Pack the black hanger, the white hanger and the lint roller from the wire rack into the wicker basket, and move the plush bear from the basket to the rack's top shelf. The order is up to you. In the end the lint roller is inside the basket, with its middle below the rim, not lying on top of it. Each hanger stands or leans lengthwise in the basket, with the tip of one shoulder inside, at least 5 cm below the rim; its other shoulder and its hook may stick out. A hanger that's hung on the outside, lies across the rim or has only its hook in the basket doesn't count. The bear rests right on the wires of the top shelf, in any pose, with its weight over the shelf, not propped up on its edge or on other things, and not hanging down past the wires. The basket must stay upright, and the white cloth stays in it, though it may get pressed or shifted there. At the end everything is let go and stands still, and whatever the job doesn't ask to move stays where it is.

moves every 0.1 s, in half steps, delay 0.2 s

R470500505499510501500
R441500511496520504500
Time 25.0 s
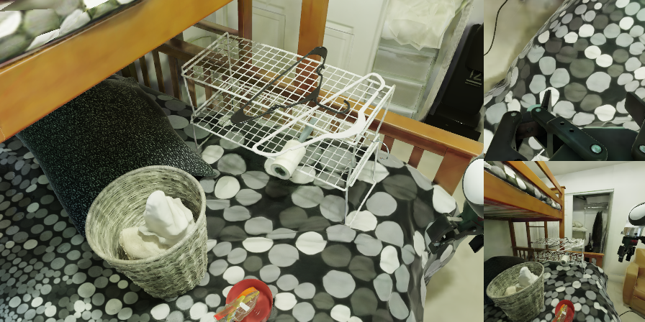C545 R604676363487599500402488486089e604568250

R413500518495528506500
R423500516496522504500
R420498519496524504500
R417496522495528506500
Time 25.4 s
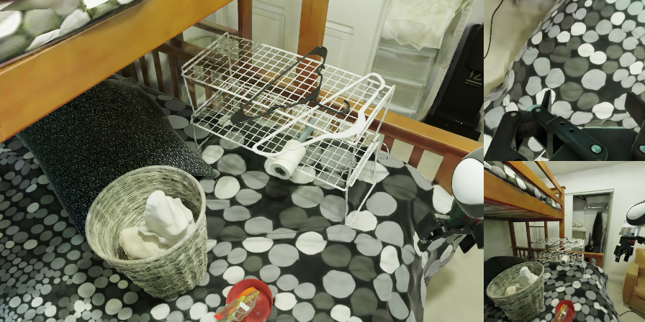C545 R595676364486599500401486495089e604568251

R408494526493534507500
R426494524495526506500
R422496526493528505500
R418496527493530507500
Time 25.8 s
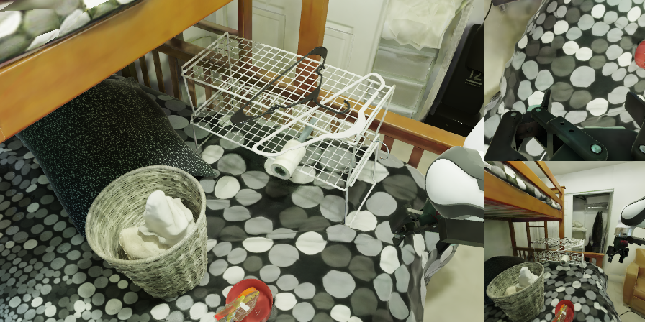C545 R584676365484599500402484508089e602567254

R405494529493534507500
R422496526495526506500
R419496526493526505500
R413496526492530506500
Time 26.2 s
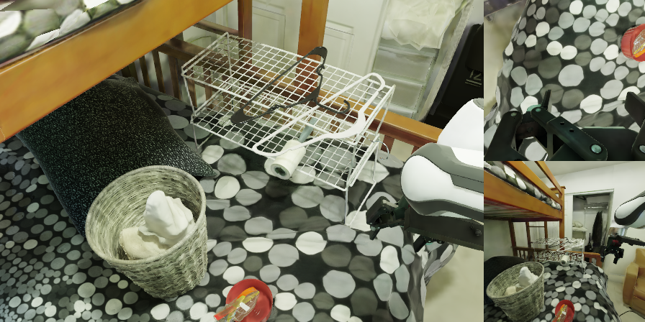C545 R573676367481598499404482521089e601566257

R403494528492532509500
R420496524493526507500
R417496525493526507500
R413496526492530506500
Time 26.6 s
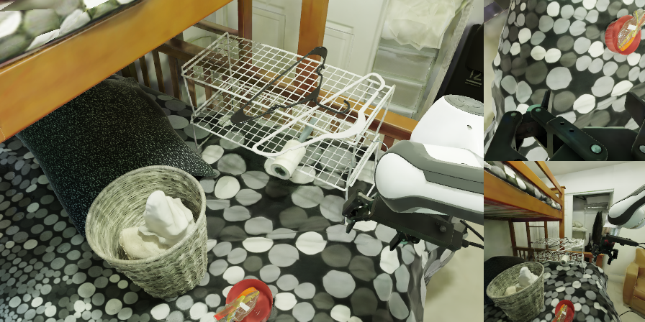C545 R561676370479598499408480534089e599566261

R402496527492534506500
R419496523495526506500
R416498523493526507500
R412498525492530509500
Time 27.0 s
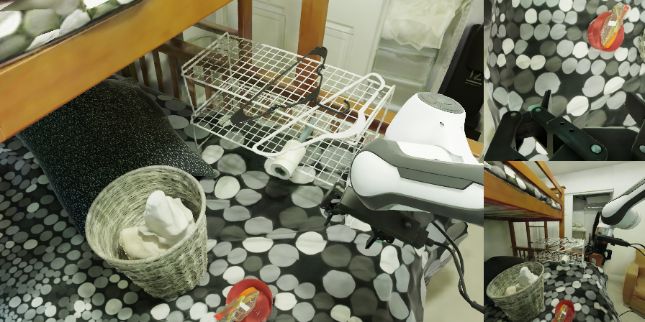C545 R550675372477597500414479546089e596565266

R402496527490534507500
R419498523492526506500
R413498523492526506500
R409498525492530509500
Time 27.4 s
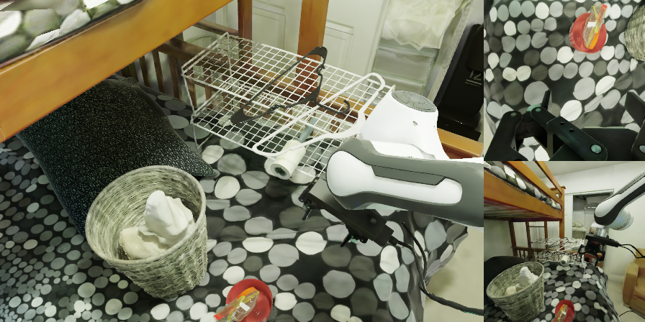C545 R538675374474597501421479557089e594565270

R399496527492534509500
R417498522493526507500
R413498520492526506500
R409498522490530507500
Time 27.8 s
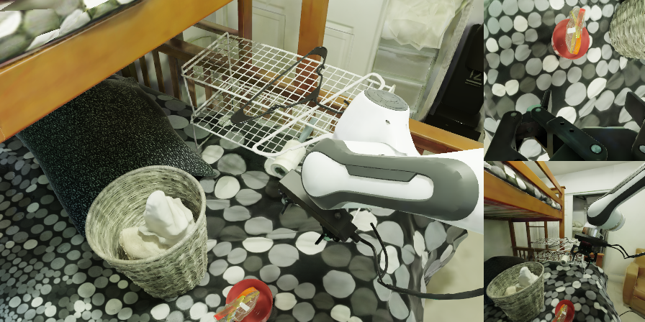C545 R527675376472596502430478568089e591566275

R398498525492534509500
R416498520493526507500
R413500520493526507500
R410498521492528506500
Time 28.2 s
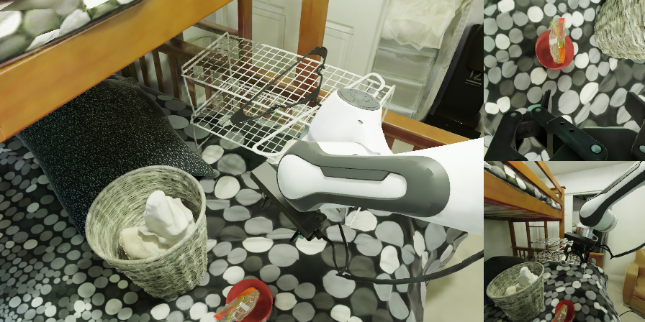C545 R515675378470595504440478577089e588567280

R399498524492532506500
R417498519493526505500
R416500520494526503500
R415502522494528503500
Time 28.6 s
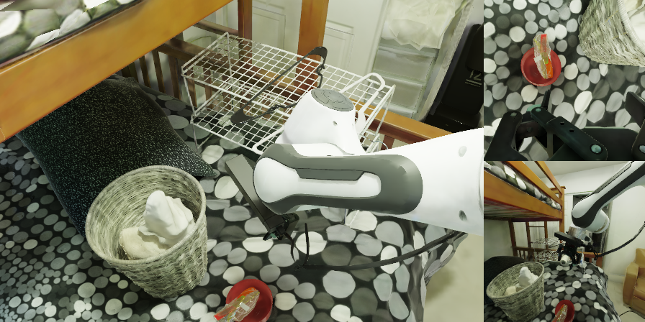C545 R503674380467594505451479584089e585568285

R405500524493530502500
R422502520494524500500
R417502519496524502500
R413502520496528502500
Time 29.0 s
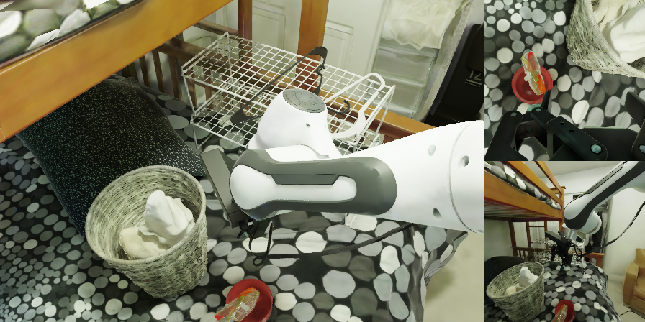C545 R491674381467594507462480590089e581570290

R402500521496532502500
R419500517496524502500
R416502518496524502500
R413502520496526502500
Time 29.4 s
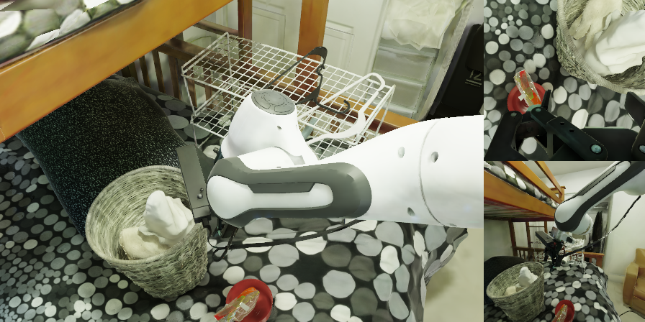C545 R479674382467594510474481595089e577572295

R403500522497530500500
R419502520497524500500
R416504520497526500500
R415504522496528499500
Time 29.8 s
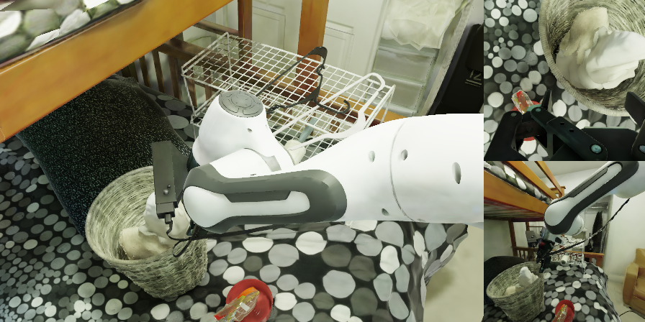C545 R468673383467594513485482597089e572575299

R409502522496530499500
R423502519496524499500
R431504518497522497500
R443504518496520496500
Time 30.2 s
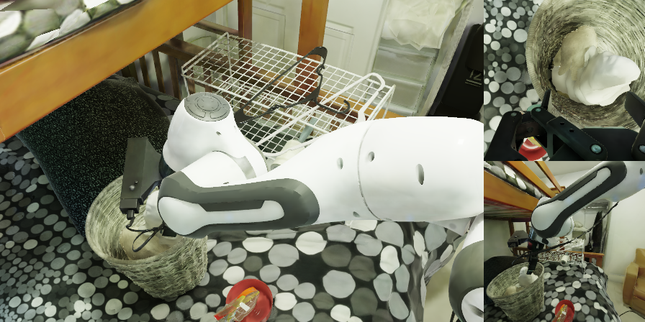C545 R456673384468593516497483598089e566579303

R448504518496520496500
R454502515497518494500
R460504514498514496500
R467504513498512496500
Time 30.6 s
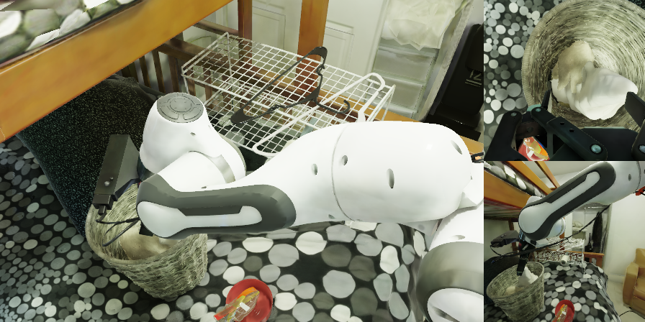C545 R448673385469593517505484599089e561583305

R472504512498512496500
R478504512498510496500
R479502511498510496500
R478504509498510496500
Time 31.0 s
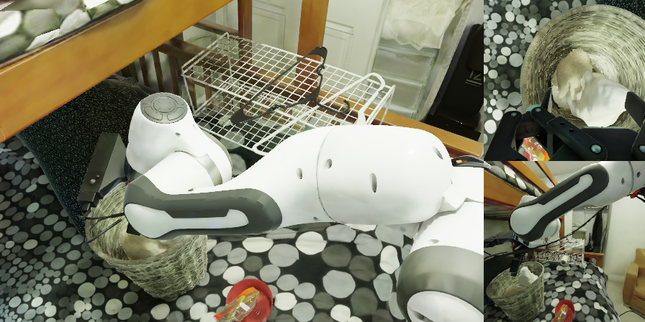C545 R444673386469593518510484598089e558586306

R483504509498508496500e470518497
R488504508498506496500e474516495
R492504503498506496500
R493502499496504496500
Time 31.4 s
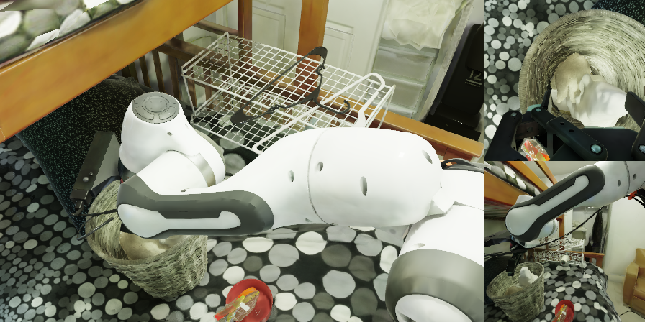C545 R442673387470593520512483598089e556587306

R494502497494504497500
R496502499494504497500
R494502500
R494504500
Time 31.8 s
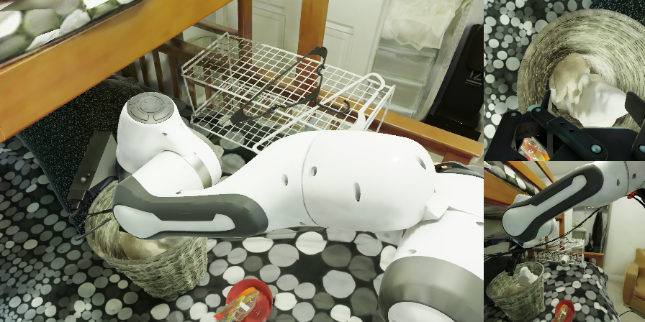C545 R441673387472594519512484598089e554588306

R496504499
hold
hold
hold
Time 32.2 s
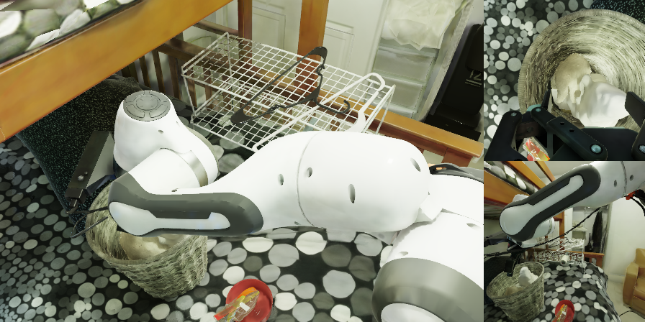C545 R440674387472594518513485598089e553589306

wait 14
R493526507497500497500
R486554515494498495500
R481566521493498493500
R469584531490496493500
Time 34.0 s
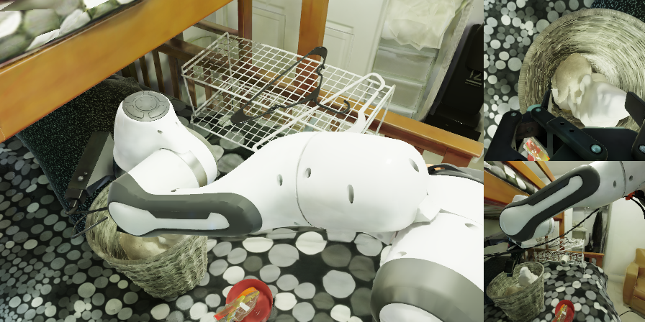C545 R441675387474595517513486598089e552591307

R460592537488494492500
R460584537490494493500
R460588537491492495500e442602539
R460592534491492495500e445606536
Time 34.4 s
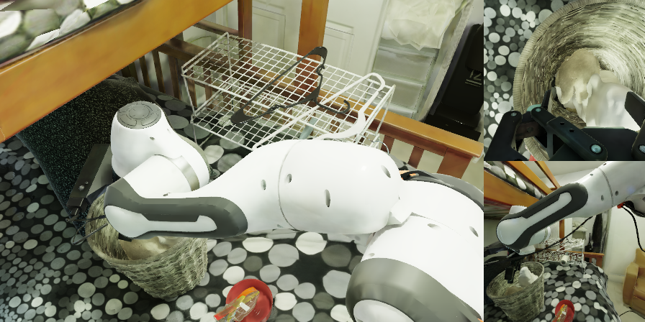C545 R439687389479597512513491599089e547598311

R466576528494492495500
R467582524496492496500
R471582520496492496500
R477568517497494497500
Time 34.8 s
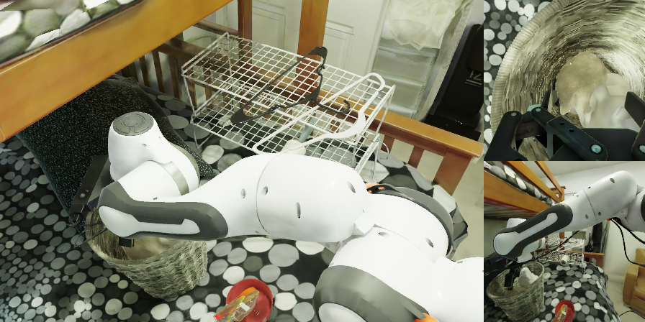C545 R437698391482598507511495599089e542608315

R479564516499494499500
R484558515500494500500
R485552513500494500500
R486540512
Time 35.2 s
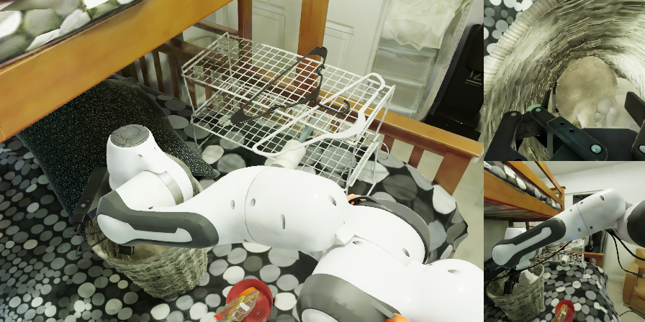C545 R435708392484599505511497599089e539616317

R488536513
R489534512501494501500
R489532512503494503500
R489532512503496503500
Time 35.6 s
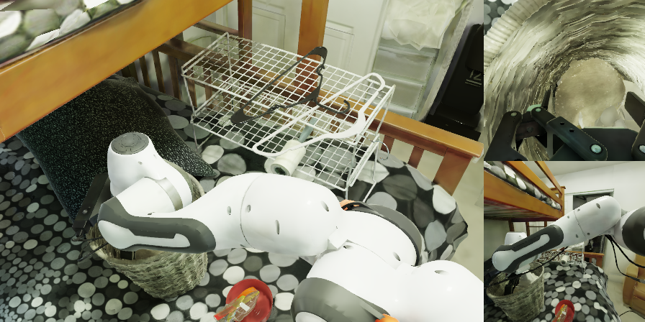C545 R435712392484599504510497599089e538619318

R488532513503496503500
R488532513503496503500
R488532513504496504500
R486526515504496504500
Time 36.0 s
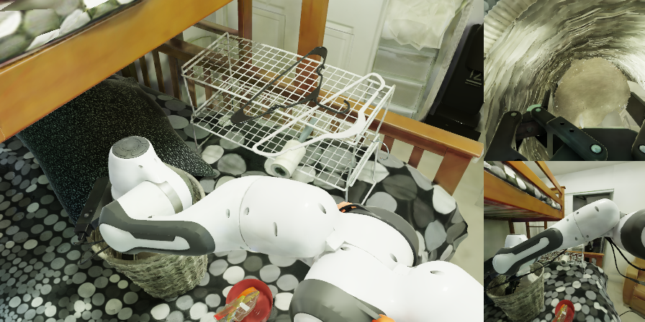C545 R435715392485599504510498599089e538621318

R488520513504496504500
R488516513504496504500
R488512513504496504500
R488512513503496503500
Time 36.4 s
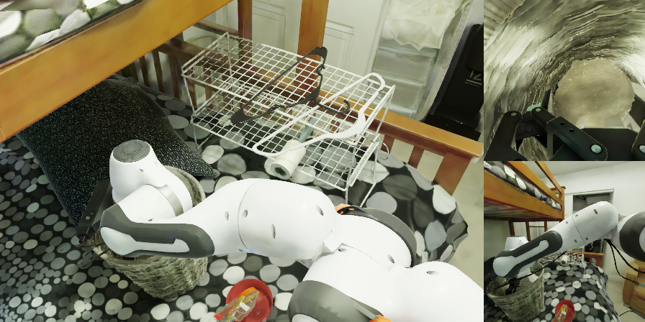C545 R435717392485599504510498599089e537622319

R489512512503496503500
R489512512503496503500
R492510509
R495506506
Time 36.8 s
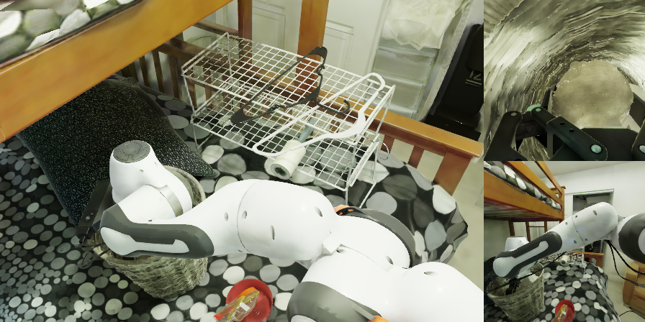C545 R435718393484599505509497600089e537623319

hold
hold
R500496500
hold
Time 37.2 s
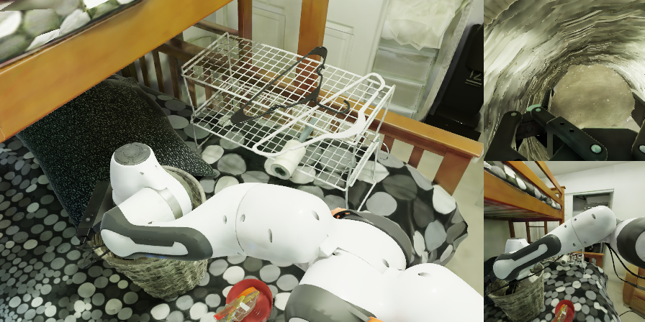C545 R434719394483598505508496600089e536624319

R503498497
R503500497
R503500497
R503500497
R503500497
R503500497
R503500497
R504500498
R504500498
R504500498
R504500498
R504500498
R504500498500500500460
R501500499500500500460
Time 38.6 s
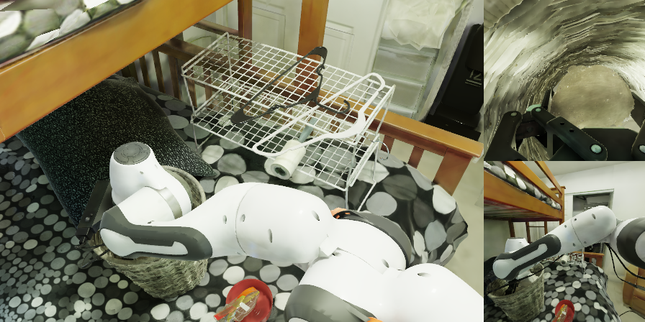C545 R434718394483598505508496600089e536625319

R501500499500500500460
R501500499500500500460
R501500499500500500460
R503500497500500500460
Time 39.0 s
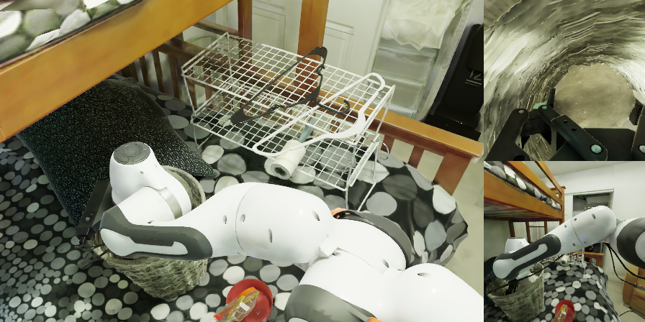C545 R434718394483598505508496600079e536625319

R503500497500500500460
hold
hold
hold
hold
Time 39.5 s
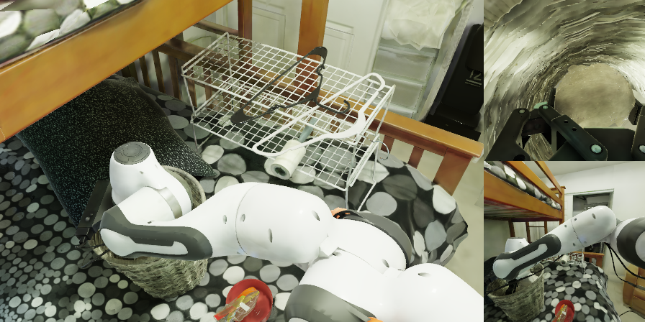C545 R434718394483598505508496600078e537624319

hold
hold
hold
hold
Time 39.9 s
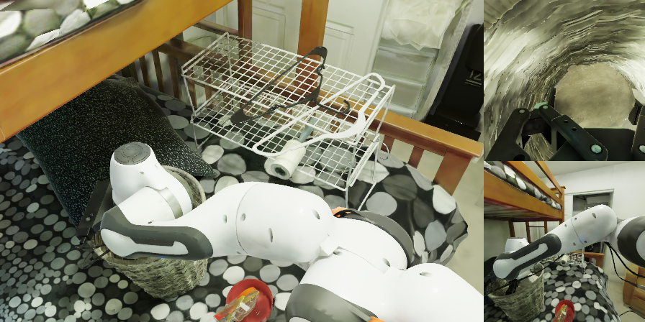C545 R434718393483598505508496600078e537624319

hold
R497472497
R494442495
R493414490
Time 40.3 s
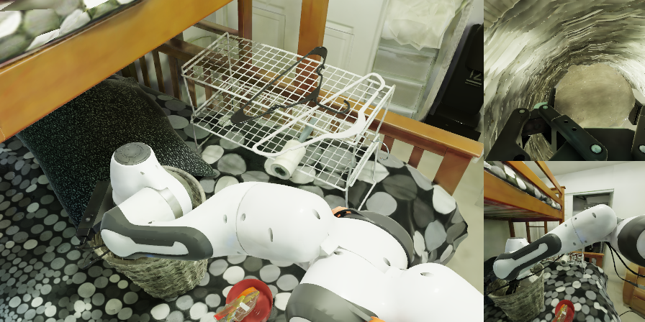C545 R434718393483598505508496600078e537623319

R492392485
R496372483504498504490
R499362483509496508490
R506360481515492511490
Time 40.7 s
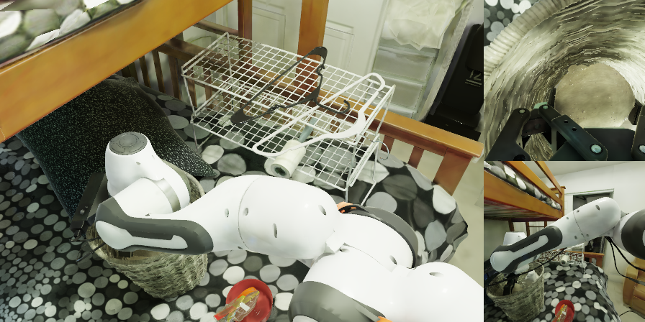C545 R432706393482598506507495600078e538617317

R511360480520488516490
R518374478528484520490
R526388475532482521490
R536398470535480521490
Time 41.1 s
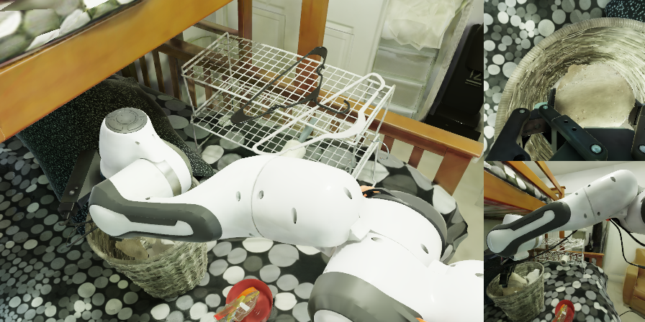C545 R431686392472595514504487599078e543604312

R543402469535478521490
R554394465535476518490
R562386465533474514490
R572374466533472509490
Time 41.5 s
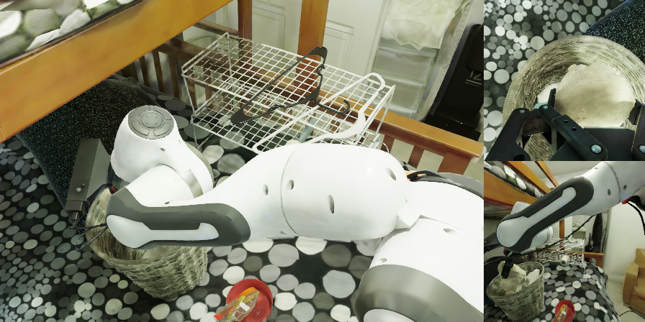C545 R434673389459587526499471596078e553589305

R578366466533470506490
R581360466533470503490
R584360466531472502490
R558396472523480502490
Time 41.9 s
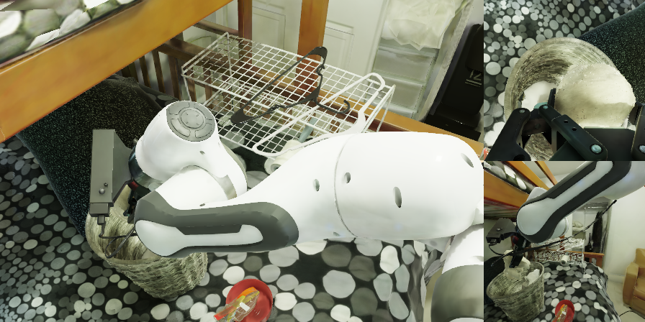C545 R444656386451581533488456589078e565577297

R533434479514486502490
R509466487507492501490
R493484496503494503490
R486486503503496503490
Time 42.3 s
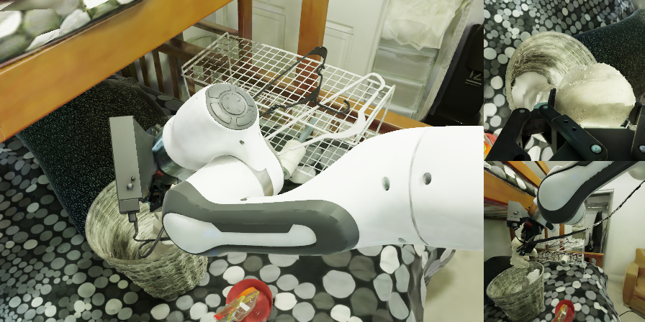C545 R453645382449578536481449584078e575571289

R483480509504496504490
R485480508
R486484506
R489488506
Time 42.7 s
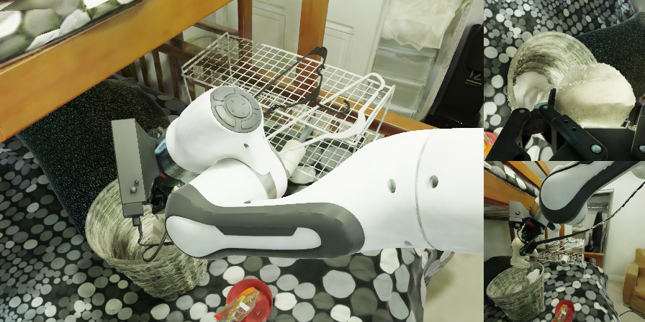C545 R453644382448577536480448583078e575571288

R492492506
R493498505
R496502504
R496506502
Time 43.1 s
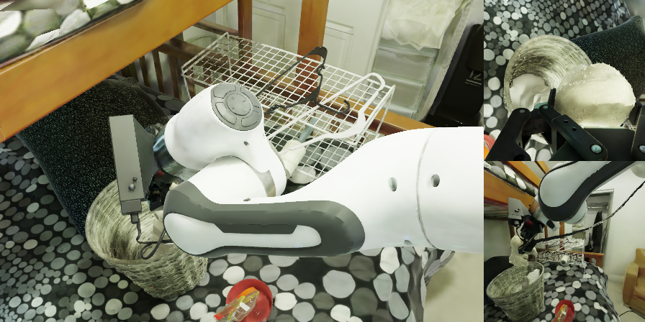C545 R452642382447576536481447583078e575571288

R496506502
R497504500
hold
hold
